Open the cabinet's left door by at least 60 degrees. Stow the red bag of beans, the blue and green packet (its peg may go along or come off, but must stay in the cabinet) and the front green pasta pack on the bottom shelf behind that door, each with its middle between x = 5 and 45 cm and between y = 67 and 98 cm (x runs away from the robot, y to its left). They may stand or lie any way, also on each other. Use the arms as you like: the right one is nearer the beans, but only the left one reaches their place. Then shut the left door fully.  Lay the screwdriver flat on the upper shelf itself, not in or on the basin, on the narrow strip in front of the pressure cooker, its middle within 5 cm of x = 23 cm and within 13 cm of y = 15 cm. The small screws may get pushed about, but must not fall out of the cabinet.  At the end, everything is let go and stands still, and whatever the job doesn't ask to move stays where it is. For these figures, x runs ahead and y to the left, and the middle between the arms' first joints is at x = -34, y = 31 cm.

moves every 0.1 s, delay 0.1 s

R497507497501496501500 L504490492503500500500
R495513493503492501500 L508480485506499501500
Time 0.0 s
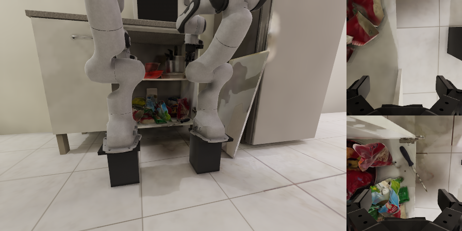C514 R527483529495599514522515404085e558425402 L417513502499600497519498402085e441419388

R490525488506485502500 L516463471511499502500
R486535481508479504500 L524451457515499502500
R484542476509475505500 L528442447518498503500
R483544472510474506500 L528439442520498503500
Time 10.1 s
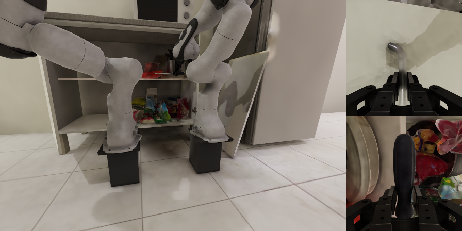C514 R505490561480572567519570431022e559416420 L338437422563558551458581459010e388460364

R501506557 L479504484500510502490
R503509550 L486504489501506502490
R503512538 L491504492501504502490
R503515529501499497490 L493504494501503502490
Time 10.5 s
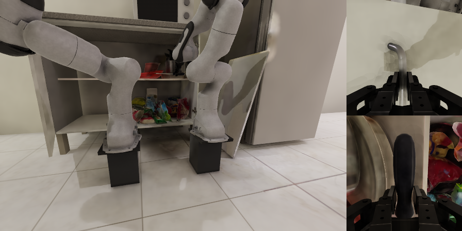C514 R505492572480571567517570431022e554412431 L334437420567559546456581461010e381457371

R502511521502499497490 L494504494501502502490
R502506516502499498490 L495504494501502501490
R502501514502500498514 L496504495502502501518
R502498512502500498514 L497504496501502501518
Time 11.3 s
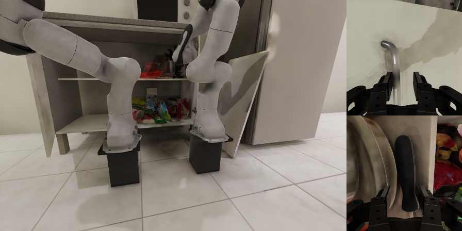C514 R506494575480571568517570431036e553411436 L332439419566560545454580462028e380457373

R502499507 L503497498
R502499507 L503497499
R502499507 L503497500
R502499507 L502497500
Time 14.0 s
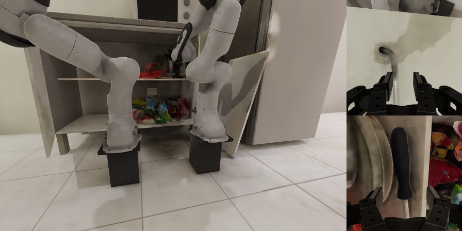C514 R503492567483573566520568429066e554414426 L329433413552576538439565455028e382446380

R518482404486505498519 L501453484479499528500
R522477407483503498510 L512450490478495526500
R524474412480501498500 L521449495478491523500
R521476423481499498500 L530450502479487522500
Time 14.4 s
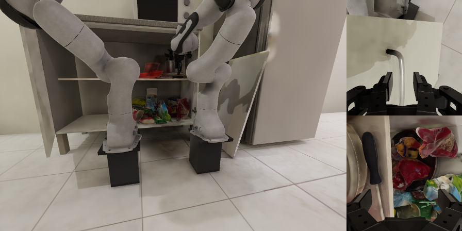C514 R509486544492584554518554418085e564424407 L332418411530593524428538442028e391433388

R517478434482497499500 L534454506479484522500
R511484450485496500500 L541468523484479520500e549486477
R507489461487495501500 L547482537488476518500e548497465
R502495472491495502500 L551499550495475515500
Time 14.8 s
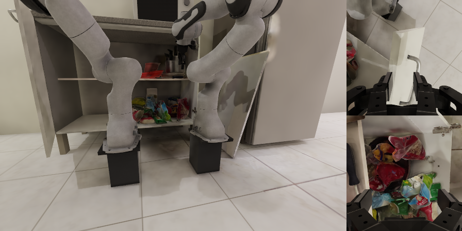C514 R514479531496591542517542411085e570432398 L347404416508599512435514425028e404426386

R499499479493495503500 L554513557500476513500
R497502483495495503500 L555528559503479510540
R497502484496495503500 L556537558505481509540
R496502485496495503500 L556551555505486506540
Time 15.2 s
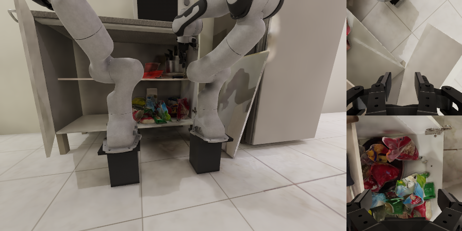C514 R515479529496592540517540410085e571433397 L365404434494599512454508412041e415427377

R496502485496495503500 L555561554505491503540
R497501487497495503500 L554571551505495501535
R499499491499497502500 L552576550505498499526
R500499494 L551578549505500499517
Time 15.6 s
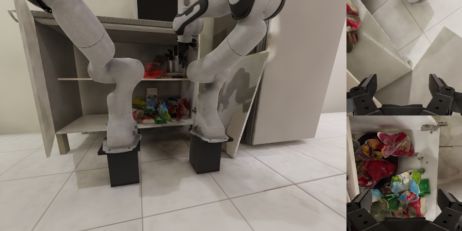C514 R514479526492593536520537409085e573433397 L382418450492599515461511409077e420434367

R501501497 L552578548506501498508
R501503499 L552577548506501498500
R500504500 L553576548506501498500e511527476
R500504501 L552575549506501499500e511522481
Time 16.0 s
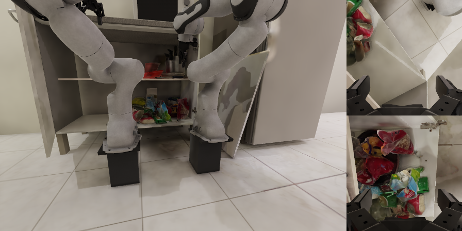C514 R514479525492593536521537409085e574435396 L399437465495598519460516410085e421441360

R500502502 L552575549505500499500
R500500502 L551574549505501499500
R499499503 L551573549505502499500
R499499503 L551571549504505500500
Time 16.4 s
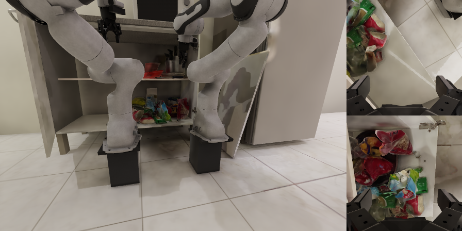C514 R514479525492593536521537409085e574435396 L416457479497597523460520410085e422444358

R499499503 L552569550504507501500
R500499503 L553567552502510502500
R500499502 L554565554501513504500
L555565556500515505500
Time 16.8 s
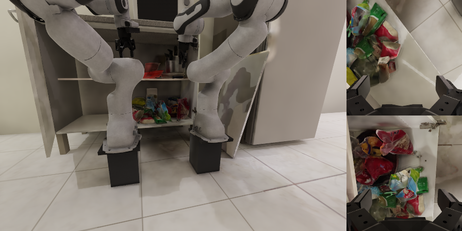C514 R514479525491593536521537410085e574435396 L432475493498596527453523415085e421440361

L555565558499517506500
L556566558498518507500
L555566559497518507500
L555566559497518508500
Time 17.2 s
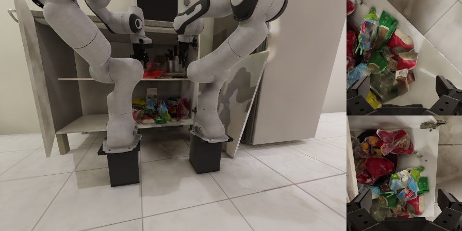C514 R514479525491593536521537410085e574435396 L449491508497596529439522424085e420428375

L555567561497518508500
L554567562497519509500
Re503499503 L554566564497519509500
Re504499503 L547569562497517509500
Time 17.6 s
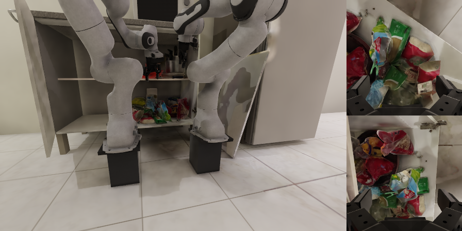C514 R514479525492593537520538410085e573435396 L466509522497596529427517434085e427415399

L540573560497515508500
L524574550498511506500
L511572541498507504500
L501560531499505503500
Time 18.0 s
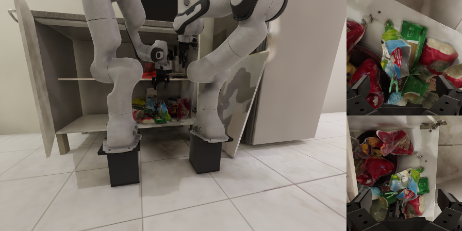C514 R514479525492593537520537409085e573435396 L477527535495596528419512442085e436411424

L495546524499503502500
L494528518500503502500
L495516513501503501500
L495508510501503501500
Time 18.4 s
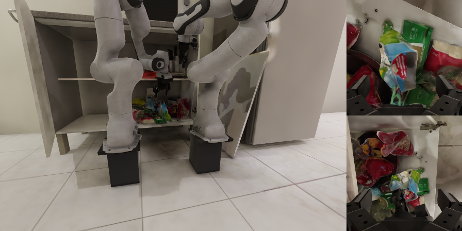C514 R514479526492593537520537410085e574435396 L477537539494596526419511443085e440412436

L495506508501503501500
L494506507501503501500
L494507506501503502500
L495507505
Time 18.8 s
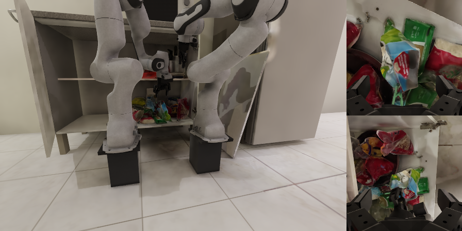C514 R514479526492593537520537410085e575435397 L477537540494596527418511444085e440412437

L496507504
L499505503
L500502502
hold
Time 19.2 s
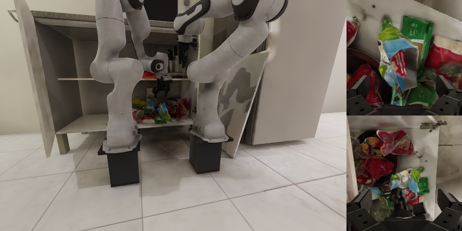C514 R514479526492593537520537410085e575435397 L476539540494596527417510445085e441412439

L500498501
L500498500
L500498499
L499499498
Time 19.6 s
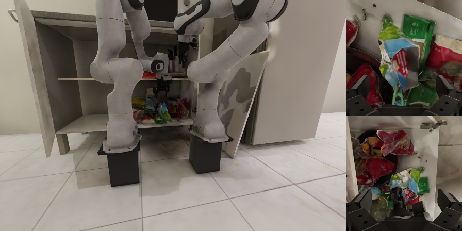C514 R514479526492593537520538410085e575435397 L476539541494596528417510445085e441413440

L499499498
L499499498
L500499498
L500499498
L500499498
L500499498
L500499498
L500499498
L500499498
L500499498
L499507501
L499515503
L498526506
L499536510
L501543512500500498500
L502545514
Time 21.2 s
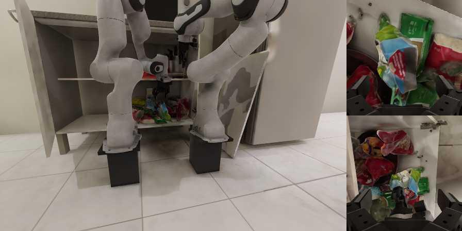C514 R514479526492593537520538410085e575435397 L475545541493596528416509447085e442414444

L502539515
L503532515
L504521514
L504513513
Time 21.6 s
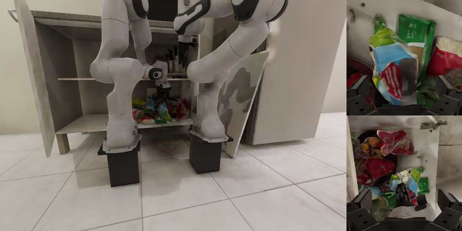C514 R514479526492593537520537410085e575435397 L474554543494596527416509447085e443416451

L504508511500499499460
L504505509501499499460
L504505508501499499460
L503506507500498499460
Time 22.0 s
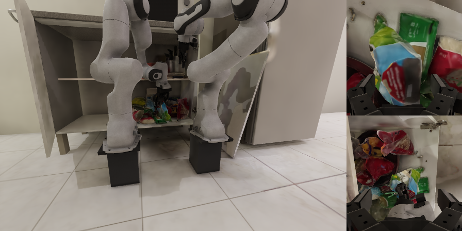C514 R514479526492593537520537410085e575435397 L475554544494596528415510448062e444417453

L502506505500498499460
L502507504499499499460
L501507503499499499460
L501507503499499499460
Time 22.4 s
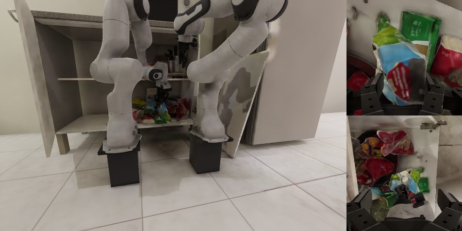C514 R514479526492593537520537410085e574435397 L475554545494596528416510447050e444417453

L501507503499499499460
L501507503
L501507503
L501507503
L501495502
L502482501
L501463497
L500445493500501499490
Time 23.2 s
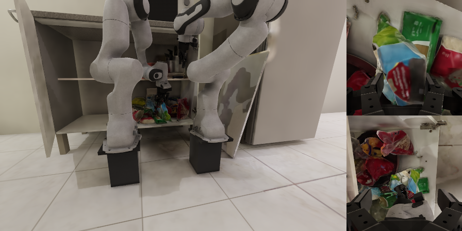C514 R514479526492593537520537409085e574435397 L475553545495596527417511446050e443416451

L496423481501503497490
L490408470502504495490
L483401457502505493490
L477401445502505493490
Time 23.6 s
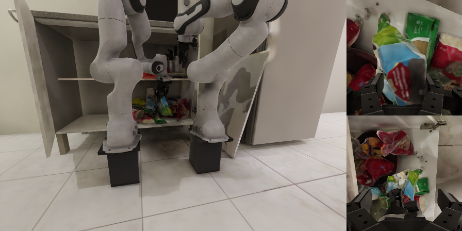C514 R514479526492593537520537409085e574435397 L475535543499596527417514447050e439413436

L461414440502501493490
L447427440502497493490
L429451447502491495490
L417470454502486496490
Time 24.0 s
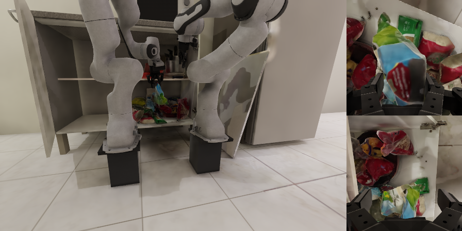C514 R514479526492593537520537409085e574435397 L461513531502596528419518444050e430412410

L410485461502483498490
L408493466502482500490
L408495469502482501490
L410494471502482501490
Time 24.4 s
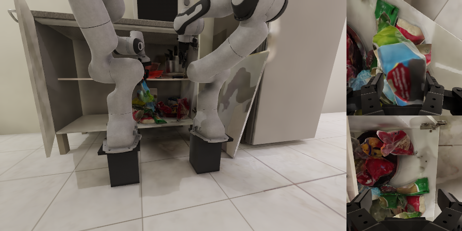C514 R514479526492593537520537409085e574435397 L433511523497596528433519428050e428416394

L411492472502482501490
L411491473502482501490
L412492475502482501490
L413494476502482501490
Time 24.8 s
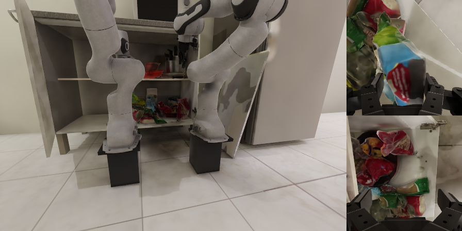C514 R514479526492593537520537409085e574435397 L405511517490596527450519416050e431417389

L414499481501485502490
L413503487501487502490
L413514497500491503490
L414523504499494503490
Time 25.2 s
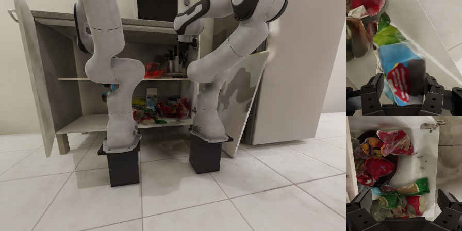C514 R514479526492593537520537409085e574435397 L379513510485596526465519408050e432416393

L416534510498498504490
L417540514496501504490
L417544516496502504490
L419545519496503503490
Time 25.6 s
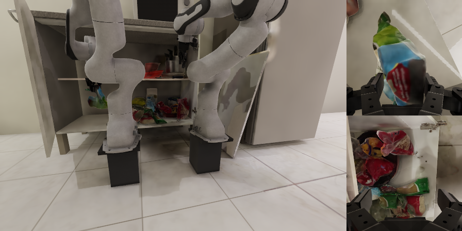C514 R514479526492593537520537409085e574435397 L356524510483596523467517407050e426413412

L422543522496503504490
L425541522496504504490
L436536521497503505490
L445533519497503505490
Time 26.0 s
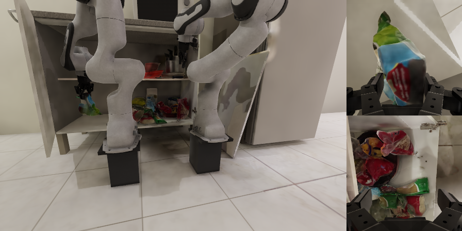C514 R514479526492593537520537409085e574435397 L335537513482596520466514407050e419414437

L459530516498503504490
L470528513499503502490
L478527511
L483526509
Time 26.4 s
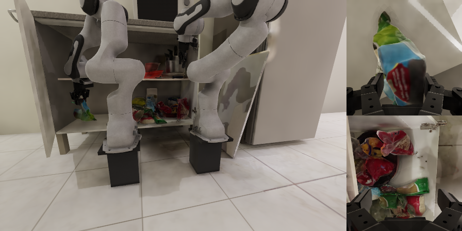C514 R514479526492593537520537409085e574435397 L326548515480597517464509407050e416420455

L487522508
L490518508503501501490
L493511507
L497508504
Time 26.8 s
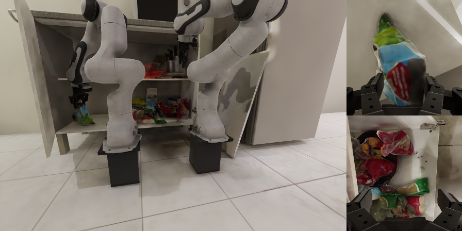C514 R514479526492593537520537409085e574435397 L322553517479596518464509407050e413423461

L499506503501501499535
L500506502501501499535
L500506502501500499535
L501505502501500499527
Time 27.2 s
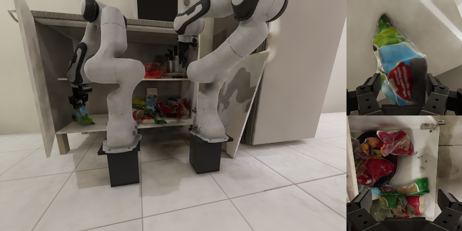C514 R514479526492593537520537409085e574435397 L322554517479596518464510407067e412424462

L500502502501500500518
L500500502501501500509
L500498501
L500498500
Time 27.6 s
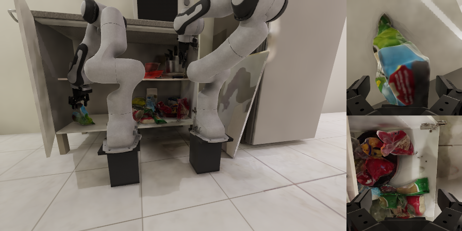C514 R514479526492593537520537409085e574435397 L322555517480596519463510408085e412425463

L500498499
L501498500
L502498500
L502498500
L502498500
L502498500
L502498500
L502498500
L502498500
L502499500
L502499499
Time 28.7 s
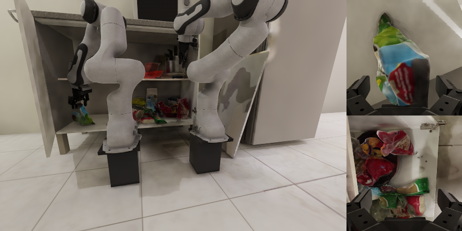C514 R514479526492593537520537409085e574435397 L322555517479596519463511408085e411425462

L502500499
L502500499
L502501498
L502501498
L502501499
hold
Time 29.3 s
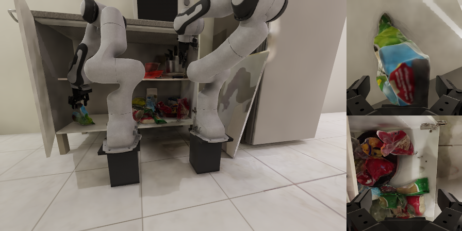C514 R514479526492593537520537409085e574435397 L322555517480596519463511408085e412424462

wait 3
L501488496
L503477492
L507460485
L511448480500498498500
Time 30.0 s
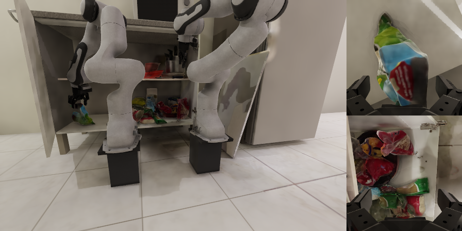C514 R514479526492593537520537409085e574435397 L322551516478596519462509408085e413422458

L529450482499497489500
L546457485499496480500
L560471491498494472500
L566481496497493468500
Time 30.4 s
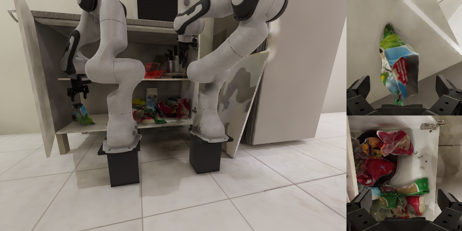C514 R514479526492593537520537409085e574435397 L331538513491598518466514407085e417416446

L567489499495493467500
L565491502494493466500
L562492505494493466500
L561491508494493466500
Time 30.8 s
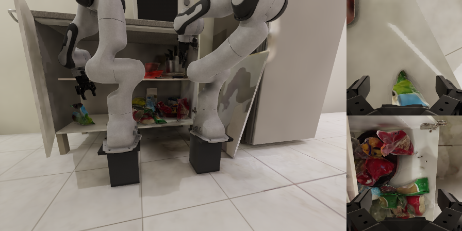C514 R514479526492593537520537409085e574435397 L353535511525596514476520405085e418414440

L559491508494493466500
L557493508493493466500
L555495508492493466500
L554497508492493466500
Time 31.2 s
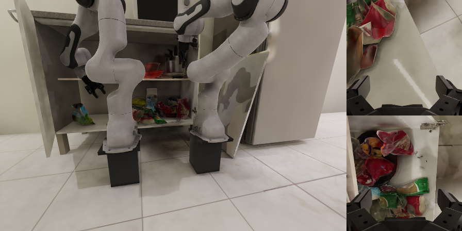C514 R514479526492593537520537409085e574435397 L375532513556582514489524403085e418415442

L555498509491493467500
L556498509491493467500
L563498513490491468500
L569499516489489470500
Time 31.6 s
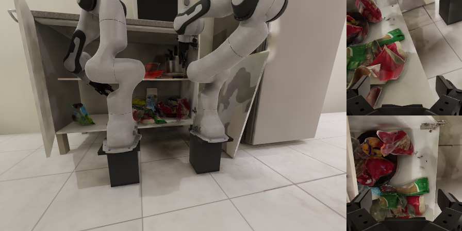C514 R514479526492593537520537409085e574435397 L394530515579559514502519402085e417416448

L577501519487486474500
L582501521485485478500
L585501522484484482500
L586499523483483485500
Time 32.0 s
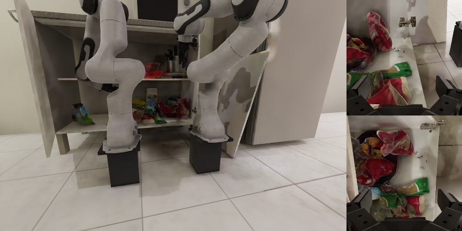C514 R514479526492593537520537409085e574435397 L419530521590540519518505402085e419417451

L586499524483483488500
L585497524483482489500
L585497524483482489500
L584498524483482489500
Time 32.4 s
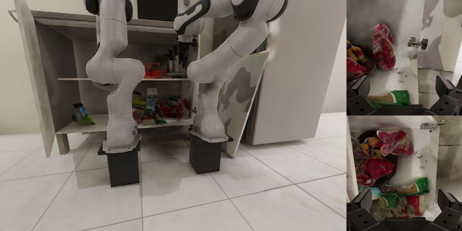C514 R514479526492593537520537409085e574435397 L446531529591532527533487406085e425416449

L580501527485484490500
L576505531486486491500
L567512538489489493500
L560517544491492495500
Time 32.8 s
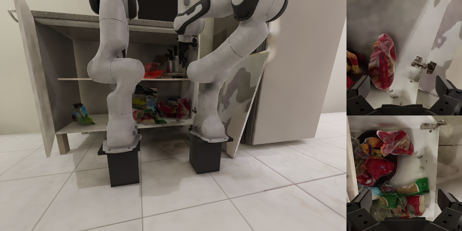C514 R514479526492593537520537409085e574435397 L472530536589526536543472414085e432415450

L552526552493495498500
L548533561495497499500
L546537566496498500500
L546540567497499500500
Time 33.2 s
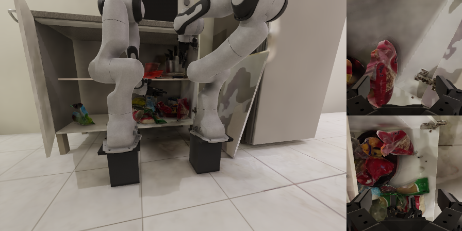C514 R514479526492593537520537409085e574435397 L487534547588526539546468417085e438419458

L542539562497499500500e520539559
L537536556e517538553
L527530546
L518524539
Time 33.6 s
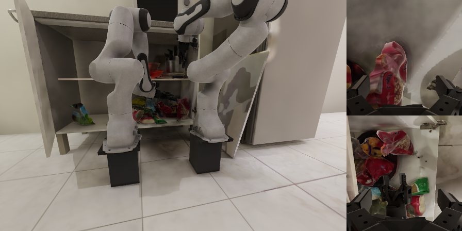C514 R514479526492593537520537409085e574435397 L500542560589527538545468417085e443426469

L508518529
L503513522
L501510517
L500508514
